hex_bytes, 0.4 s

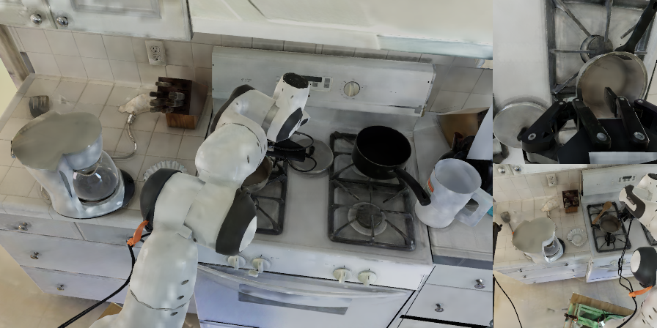R 78 1067 839, -15 99 2, -98 -16 10, 39. Camera 1201, 1 79 61, 100 -1 0

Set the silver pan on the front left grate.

7D974A7D17EC7FB8588BC
